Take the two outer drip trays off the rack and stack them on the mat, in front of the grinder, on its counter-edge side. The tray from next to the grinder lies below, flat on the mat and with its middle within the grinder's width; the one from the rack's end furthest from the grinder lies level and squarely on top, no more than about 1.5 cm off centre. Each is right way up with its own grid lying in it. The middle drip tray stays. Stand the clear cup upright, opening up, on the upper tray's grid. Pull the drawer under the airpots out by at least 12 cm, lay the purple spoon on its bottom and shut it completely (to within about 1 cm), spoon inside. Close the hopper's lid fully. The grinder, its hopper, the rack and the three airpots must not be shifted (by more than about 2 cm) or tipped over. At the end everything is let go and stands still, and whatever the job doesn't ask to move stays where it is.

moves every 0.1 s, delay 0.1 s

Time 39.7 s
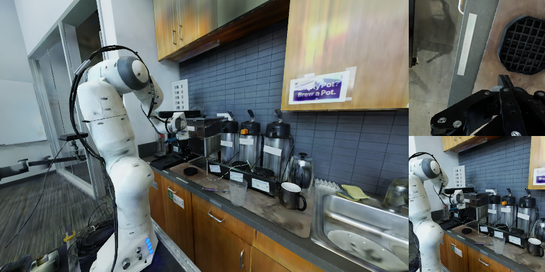C511 R466592468509600498550497586000e428470368

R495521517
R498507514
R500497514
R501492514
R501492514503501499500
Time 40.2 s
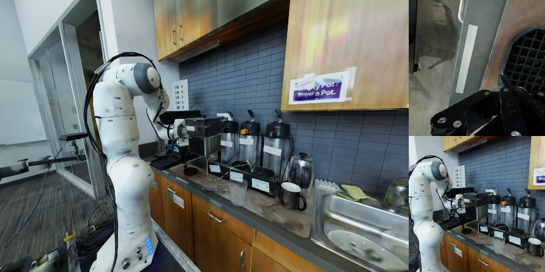C511 R464601470506600497550499586000e434471375

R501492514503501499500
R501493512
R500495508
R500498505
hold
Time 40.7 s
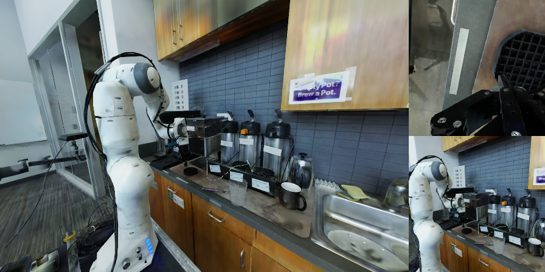C511 R464599473507600500551496586000e434471375

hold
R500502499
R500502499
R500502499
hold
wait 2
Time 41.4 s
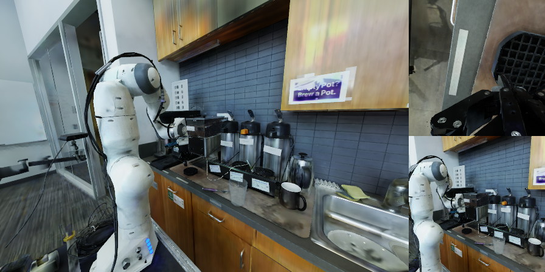C511 R464599473507600500551497586000e434471375

hold
hold
R511490491500498501514
R521481481500497502506
R535468466500495504513
R544454453500494505500
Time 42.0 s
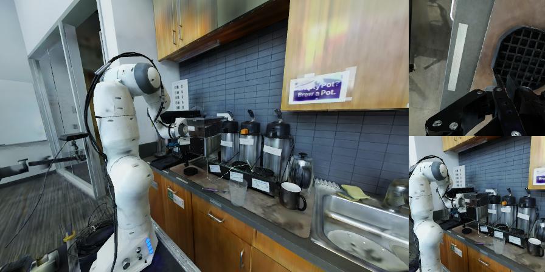C511 R469598471506600499550498587007e433471373

R550448445501493505514
R551448441502492505508
R551456440503492504509
R551465440503492504500
R551475441503493504500
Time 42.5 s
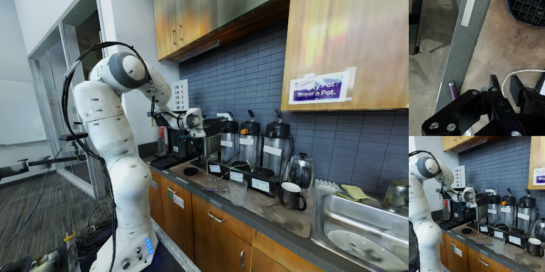C511 R492583453503600497543502590022e429470365

R552481442503493504500
R554485444503493503500
R556485445503492503500
R559484448503492502500
R563485450502491501500
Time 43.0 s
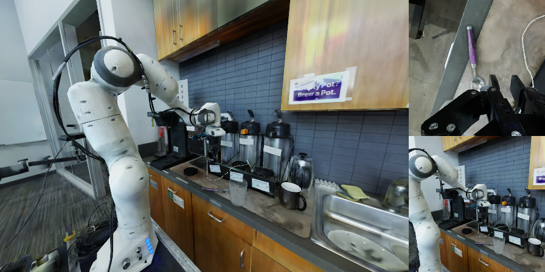C511 R518577430500600499536501593022e431470360

R568488456502491500500
R573493462502491501500
R578497470502491501500
R582500476503492501500
R585503484503492500500
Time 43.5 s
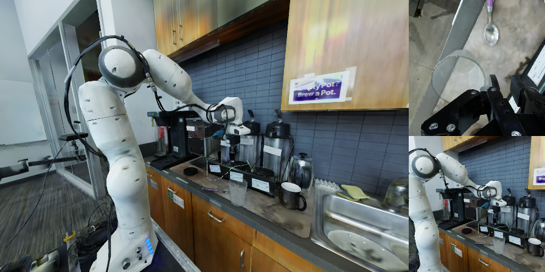C511 R545573413502600502529498596022e441471362

R585504490504493500500
R576505498505493500500
R567504504506494500500
R554504512507495501500
R544503517507496501500
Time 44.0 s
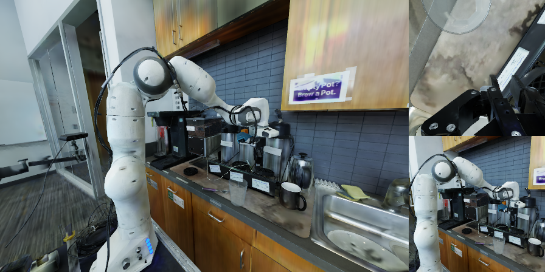C511 R573576407505600503524496597022e460476369

R536503524506496502500
R531503529505497502500
R526503531505497502500
R522503531505497502500
R514501526505498502500
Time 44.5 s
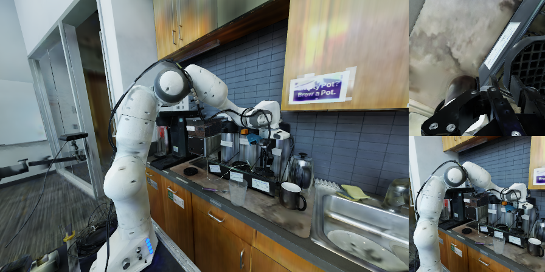C511 R585579412504600504522496597022e471481373

R507498520505498502500
R501495516505498501500
R498493514505499501500
R496493513505499501500
R496493513505499501500
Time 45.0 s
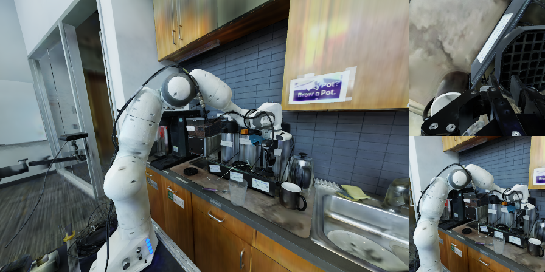C511 R587580414504600504522495597022e475484375

R496494511504498501500
R497495506502498501500
R498497501
R499498499
R499500498
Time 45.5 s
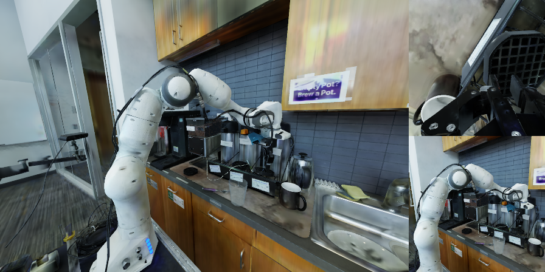C511 R586579417503600508521492598022e474484375

R499500498
hold
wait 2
R498503498501499501507
R497505497501498501507
R497507495501498502507
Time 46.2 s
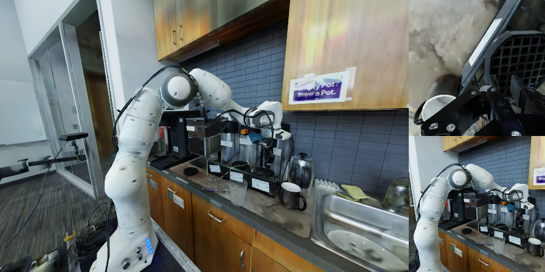C511 R586579417502600508520492598029e474484375

R496510494500498502500
R497511494500498502500
R498513495
R499515496
R500516496501499501500
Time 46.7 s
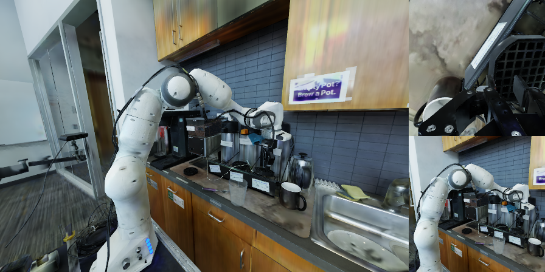C511 R585580416500600508517492598029e475484375

R501515497
R502515497
R503515498
R503516498
R504515498
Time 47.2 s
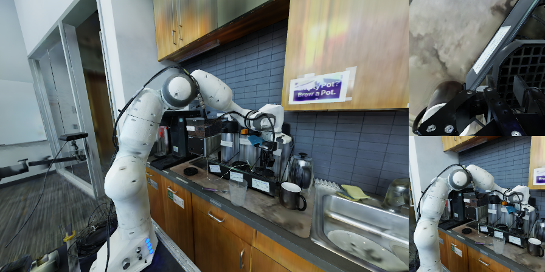C511 R584583415498600508517493598029e475485375

R505512499
R505510499
R505508499
R505508499
R505508499
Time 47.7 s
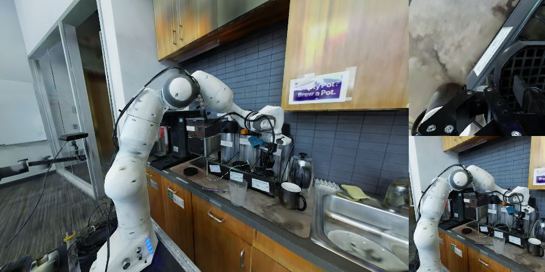C511 R584585415498600508517493598029e476485376

R504507499
R502505500
R500502501
hold
R499499502
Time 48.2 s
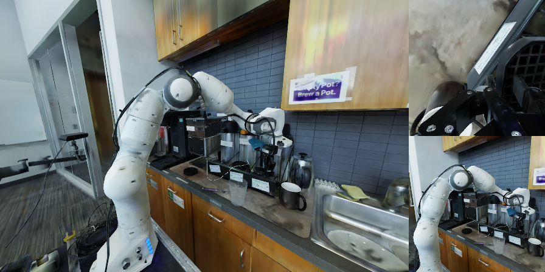C511 R585587415500600509517492598029e476485375

hold
hold
hold
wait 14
R500499498500500500485
R499501498500500501485
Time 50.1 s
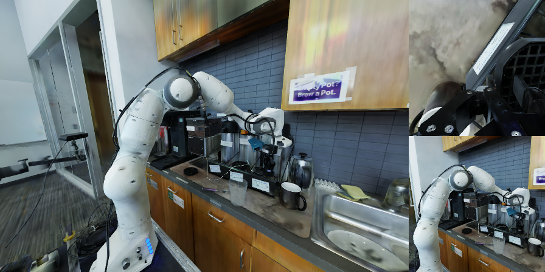C511 R585587415500600509517491598029e476485375

R499501498500500501471
R499501499500500501484
R499501499500500501486
R498501499
R498501499
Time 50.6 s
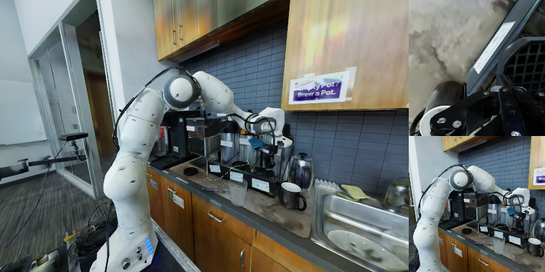C511 R586587415500600509517491598001e476485375

R498501500
R498501500
R498501500
R498501500
R498501500
R499501500
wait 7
R501501501499498500499
R503501502499497499499
R504504504499498499499
R505506505499498498499
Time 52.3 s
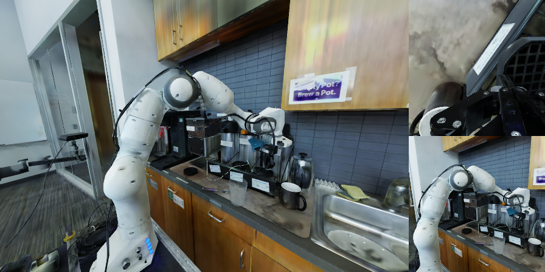C511 R585587415499600509516491598001e476485375

R506506505
R506509505
R507511506499499497499
R508513506499499497514
R508515507499500496508
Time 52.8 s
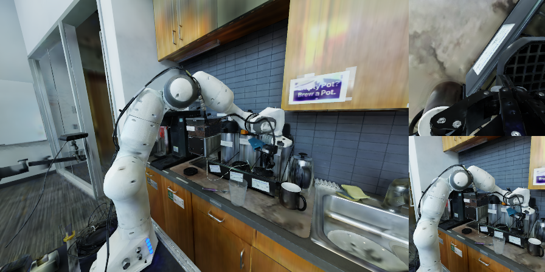C511 R585587415499600509515491598001e476485375

R508518507499500496511
R509517506499500496500
R507516505499500496500
R507516504499500496500
R507516504499500496500
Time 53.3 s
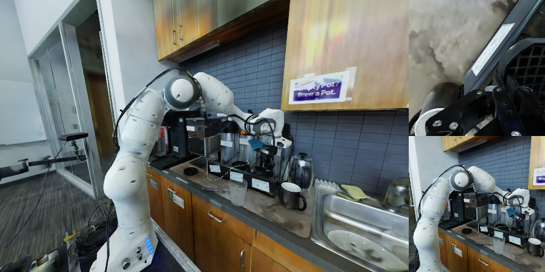C511 R585588416499600509515491598013e477486376

R507516504499500496500
R506516504499500497500
R506515504499500497500
R508507504499500496500
R507502502499500496500
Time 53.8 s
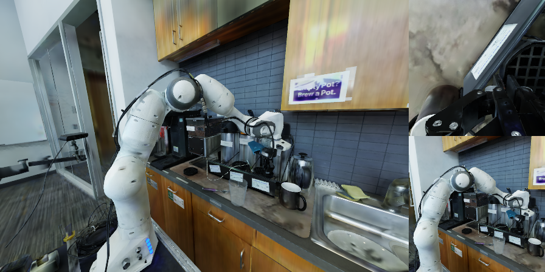C511 R585591417500600509515491599012e478487376

R506502501
R503503499
R500500500500500500500
R500500500
hold
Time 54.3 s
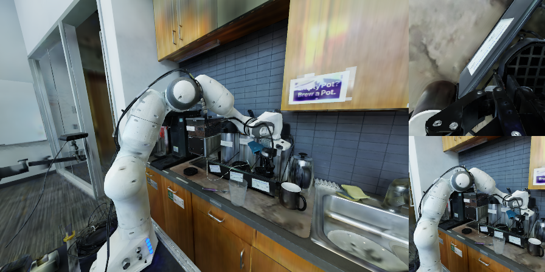C511 R587591418502600509514490599012e478487376

hold
R500501499500500500487
R500501499500500500487
R499486498500500500488
R497470496
R497460495
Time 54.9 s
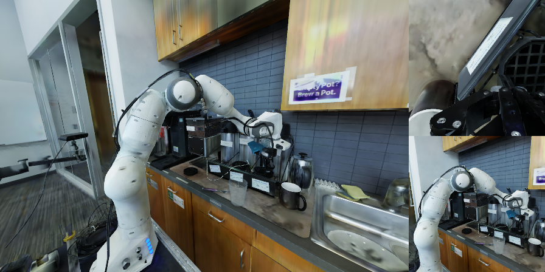C511 R587591418503599510514490599001e477486376

R496450495
R496453494
R496461494
R497471493
R498478493
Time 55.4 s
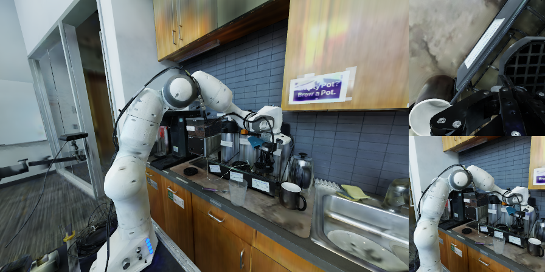C511 R587584418503599510513489599001e476485375

R498480493
R498480493
R498481493
R499485495
R499492497
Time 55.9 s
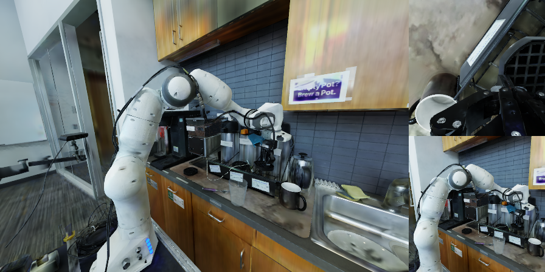C511 R586579417503600510514490599001e475484375

hold
R500503501
R500504501
R500504501
R500504501
R500504501
R500504501
R500504501
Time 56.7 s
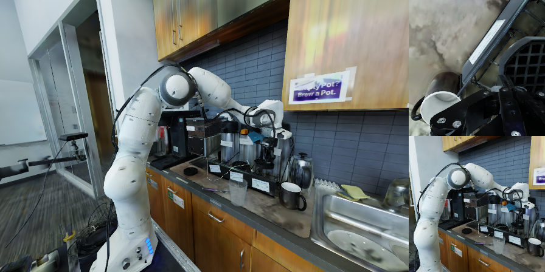C511 R586578416502600509514490599001e474483374

R500503501
R501501501
hold
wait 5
R488497491500505499499
R474495482499509498499
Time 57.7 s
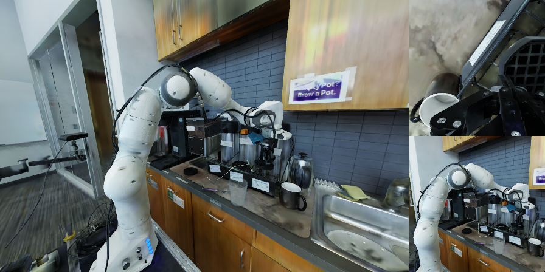C511 R586579416502600509515490598001e472482373

R451492469498515497499
R430487459498519496499
R410485468499519496499
R398485481499518496499
R394490505500513497499
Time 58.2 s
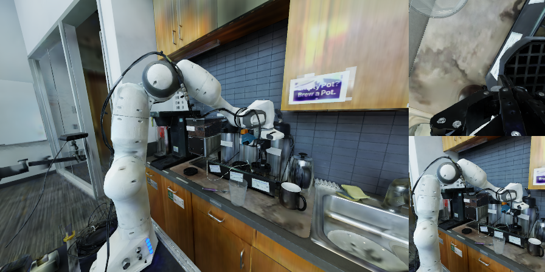C511 R569577407508600504536493593001e458475368

R397494524501509497499
R405499538501506498499
R413501544501504498499
R419502546501503499499
R423502546
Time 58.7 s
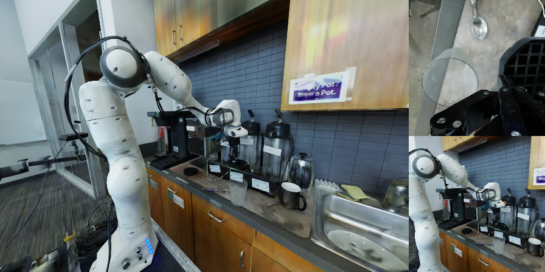C511 R536576422510599503544493589001e435470361

R424501545501502499499
R425500546
R424499546502503499499
R424499546502503500499
R424499547503503500499
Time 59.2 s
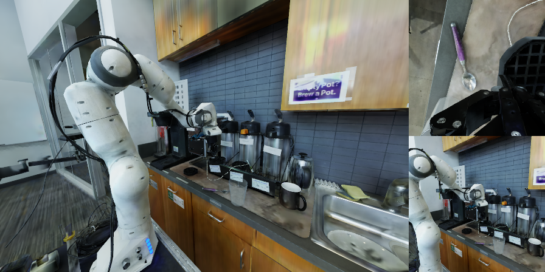C511 R509577442512599501546494589001e426470359

R424499547503503501499
R424499548503503502499
R424499548503503503499
R431502545503503503499
R437506543503503504499
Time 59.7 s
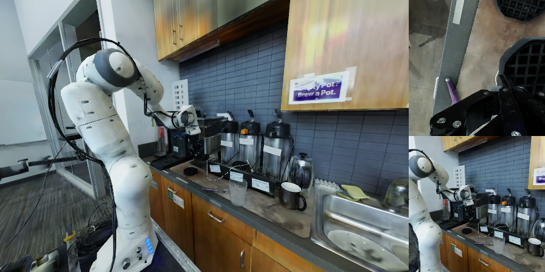C511 R483579460515599501548492588001e422470361

R448519538503503505499
R456532536502503505499
R468546529502502506499
R477555523501501505499
R487550516500501504499
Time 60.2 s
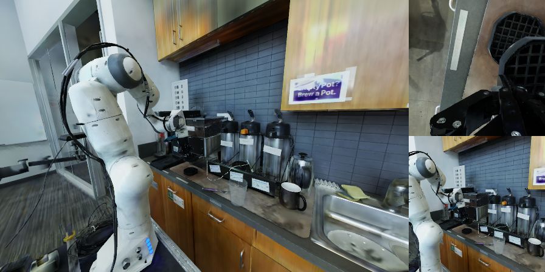C511 R467588471513599504549490586001e425470366

R492542510499501503499
R496526506
R499513504
R500503503
R501499502
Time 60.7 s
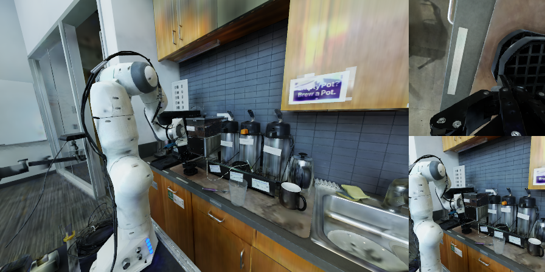C511 R464600473511599503550492586001e432471374

R501498502
R502498502
R502498502
R502498502
R501499501
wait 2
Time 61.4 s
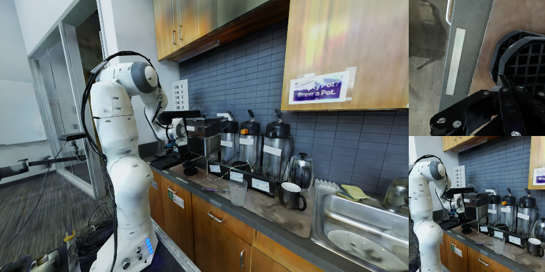C511 R465599473511599503550491586001e432471374

hold
hold
hold
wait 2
R497506503499501502499
R496512506497502503499
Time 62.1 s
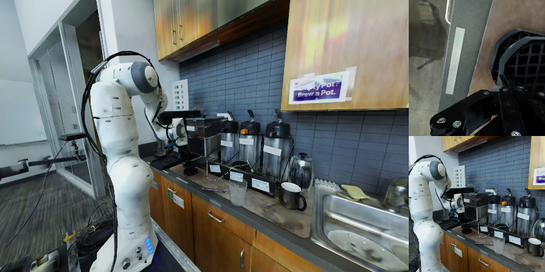C511 R464599473511599503551492586001e433471375

R496517506497502503499
R497521506498501503499
R498521505
R499520504
R499513503
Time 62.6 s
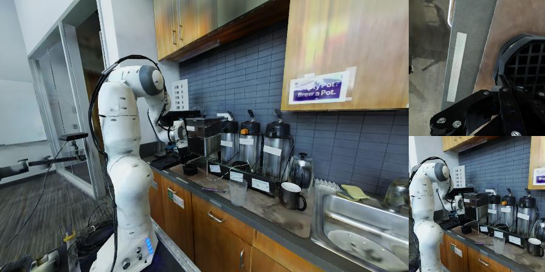C511 R464604474509600500552495585001e437472378

R499507502
R498503501
R498502498
R498502498
R498502498
R498502498501500500517
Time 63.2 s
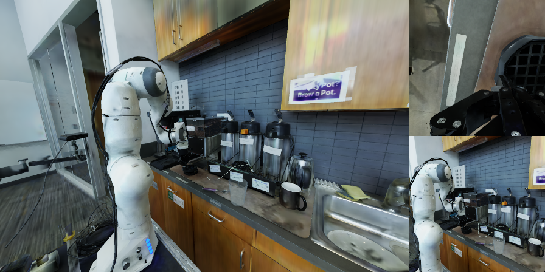C511 R464607474508600500552496585001e438473380

R498502498501500500517
R498502498501500500516
R498502498
R498501498
R499500498
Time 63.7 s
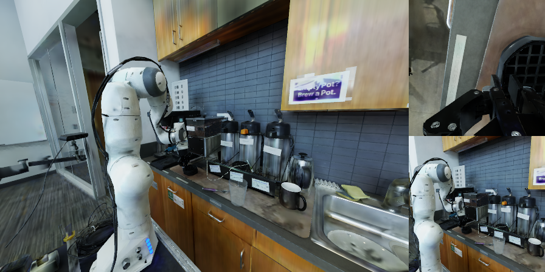C511 R463607474508600501552495585018e438473380

hold
hold
hold
hold
hold
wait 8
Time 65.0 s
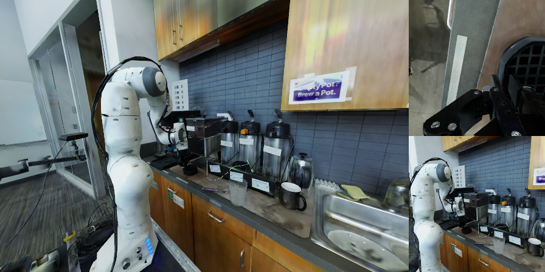C511 R463607474509600501552495585018e438473379

hold
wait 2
R499484498
R499467498
R507454489
R516445480
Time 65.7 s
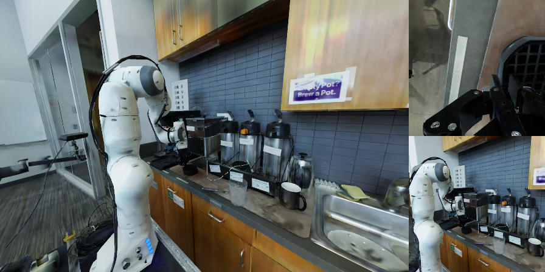C511 R463602473508600501554495584018e434472375

R534452464
R550463449
R560476437
R563484432
R561487432
